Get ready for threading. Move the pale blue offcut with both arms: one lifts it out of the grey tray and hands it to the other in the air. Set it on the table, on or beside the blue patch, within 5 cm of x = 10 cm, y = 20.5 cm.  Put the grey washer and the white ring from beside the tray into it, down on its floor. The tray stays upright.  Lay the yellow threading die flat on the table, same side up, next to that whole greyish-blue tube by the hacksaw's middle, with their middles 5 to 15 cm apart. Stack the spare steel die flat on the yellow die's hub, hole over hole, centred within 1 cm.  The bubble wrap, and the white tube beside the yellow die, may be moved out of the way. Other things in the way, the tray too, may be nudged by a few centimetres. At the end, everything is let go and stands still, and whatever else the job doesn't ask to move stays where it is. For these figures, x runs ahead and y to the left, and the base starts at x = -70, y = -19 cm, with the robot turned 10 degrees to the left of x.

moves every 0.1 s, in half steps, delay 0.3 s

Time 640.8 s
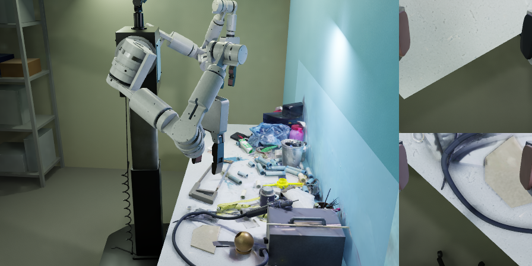C520 R504664602495600500562503421101e486612553 L537637826494600496436493423102e508595854 E500543

B519502504
B519501504
B520501504
B520501505
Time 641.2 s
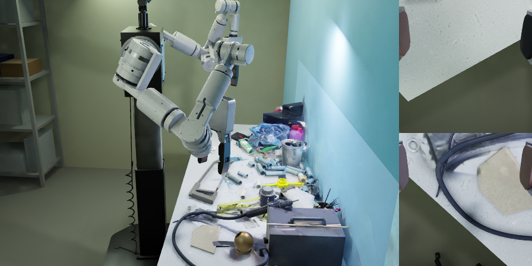C520 R510664603495600500562503422101e492612554 L542637828494600496437493423102e512595855 E500543

B520501505
B520501505
B520501504
B520502504
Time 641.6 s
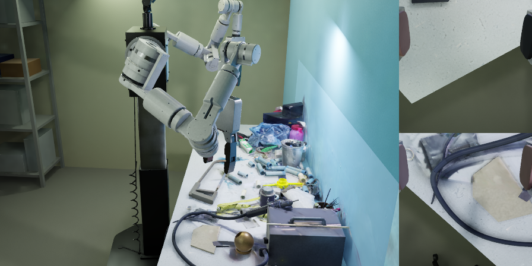C520 R515664604495600500563503422101e498612555 L546637829494600496437493422102e516595856 E500543

B520502504
B519502504
B519501505
B519501505
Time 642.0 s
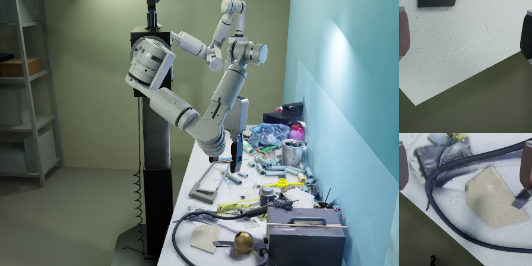C520 R521664605495600500564503423101e504612556 L550637830494600496438493422102e520595857 E500543

B520501504
B520501504
B520501504
B520501504
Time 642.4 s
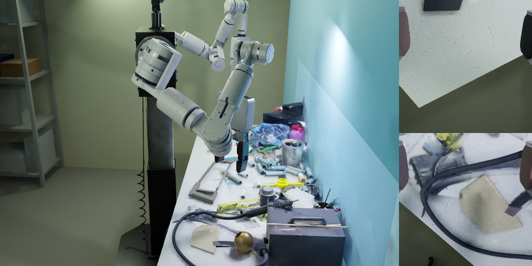C520 R527664606495600500564503423101e510612556 L554637831494600496439493421102e523595858 E500543

B520501505
B515501504
B510501503
B505501502
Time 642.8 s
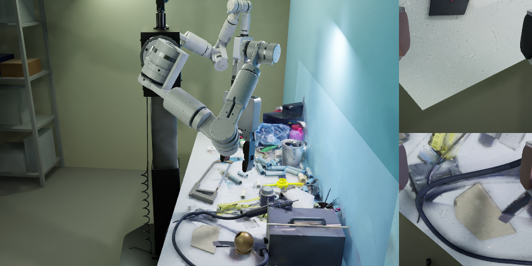C520 R533664607495600500565503424101e516612557 L558637832494600496439493421102e527595859 E500543

hold
hold
hold
R511506511500508500500
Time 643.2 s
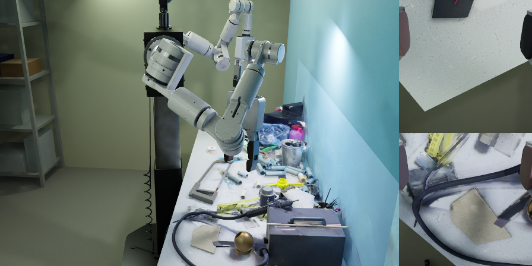C520 R536664608495600500565503424101e520612558 L560637833494600496440493421102e530595859 E500543

R525514522500516500500
R547526541500528500500
R564536558498540500500
R576544571498546500494e536526568
R583548578500550498494e535528576
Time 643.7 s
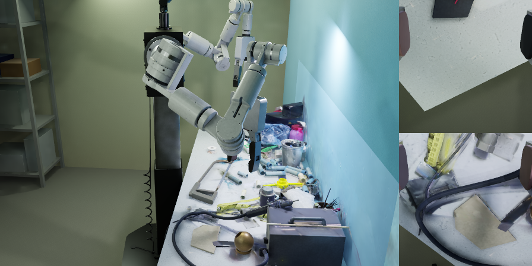C520 R541666610496600500557502418101e522613560 L560637833494600496440493421102e530595859 E500543

R583548582500550498500
R583548580498550500500
R583548580498552500495
R583548582500552500495
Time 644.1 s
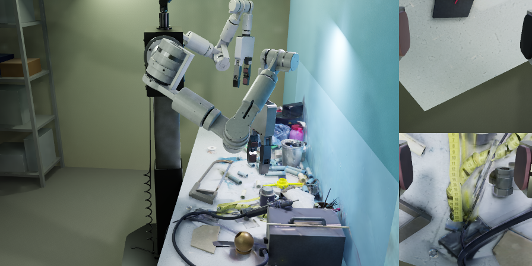C520 R558675626497600500523501403096e529617574 L560637833494600496440493421102e529595860 E500543

R583546580500550498500
R583546580498550498500e524504592
R583546580498550500495e523498600
R583548584500550500500
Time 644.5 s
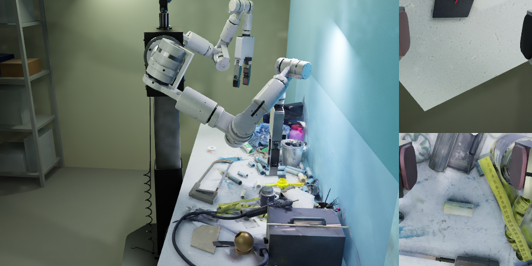C520 R577686642499600501481500402090e536618590 L560637833494600496440493421102e529595860 E500543

R573546575500548500500
R566544567500544500500
R537550541500522500500
R509554515
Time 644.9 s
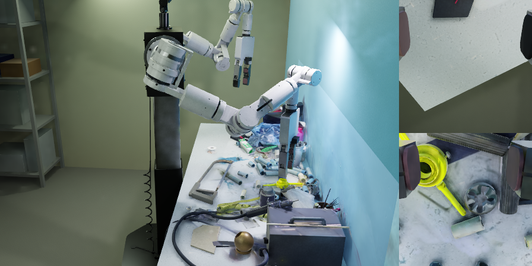C520 R596697659500600499444500417083e541617609 L560637833494600496440493421102e529595860 E500543

R500532502
R496508500
hold
hold
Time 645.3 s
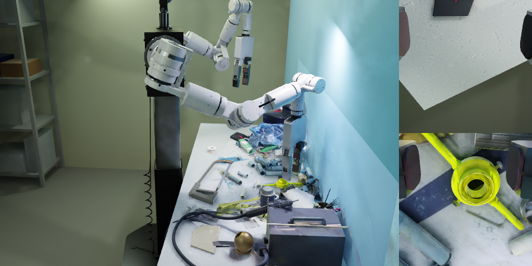C520 R603707668500600500433500425083e543615619 L560637834494600496440493420102e529595860 E500543

hold
R487502507
R473504516
R465510519
R460514521
R477526512
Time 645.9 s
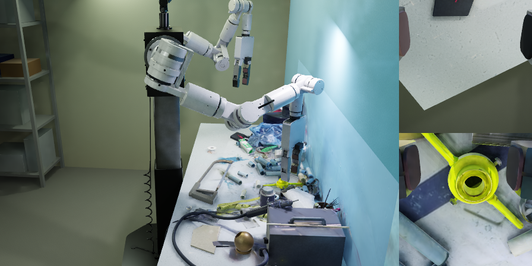C520 R602707669500600500433500425083e542617619 L560637834494600496440493420102e529595860 E500543

R494534504
R498520500e501500490
R498506500e505494490
hold
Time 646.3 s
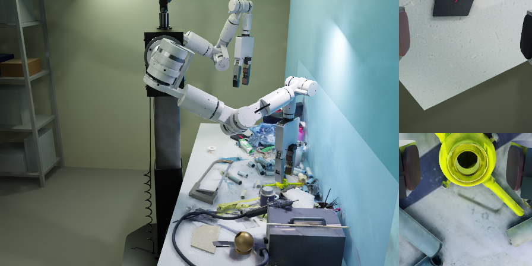C520 R596711671501600500433500426083e539621619 L560637834494600496440493420102e529595860 E500543

hold
hold
R502516500
R502532500
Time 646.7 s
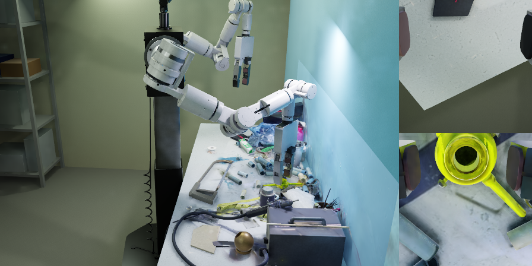C520 R595713672500600500434500425083e539621618 L560637834494600496440493420102e529595860 E500543

R498530498
R498522500
R500510500
hold
hold
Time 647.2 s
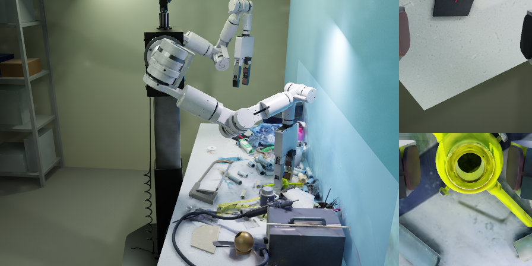C520 R596718672501600500433500425083e538623618 L560637834494600496440493420102e529595860 E500543

hold
R500502500500500500495
R500504500500500500495
R498504500500500500492
R500504500500500500492
